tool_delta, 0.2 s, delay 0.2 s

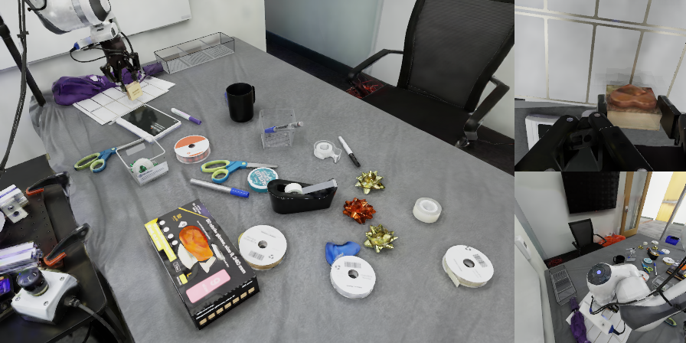R -476 544 1077, 13 99 -10, 57 0 82, 52. Camera 608, -4 67 74, 100 5 0

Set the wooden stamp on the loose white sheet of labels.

R504502512500498500460
